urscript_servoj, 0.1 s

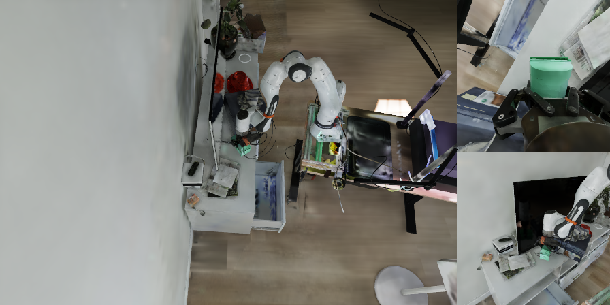R joints -8 37 27 -124 -39 155 96, 496 206 596, 0 -1 -100, 71 70 0, 74. Camera 308 1256 2320, 13 -49 -87, -97 -25 0
servoj([-0.1326, 0.6472, 0.4637, -2.1651, -0.6833, 2.6995, 1.6762])
rq_move(39)

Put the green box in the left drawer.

servoj([-0.1300, 0.6315, 0.4682, -2.1988, -0.6920, 2.7194, 1.6855])
rq_move(155)
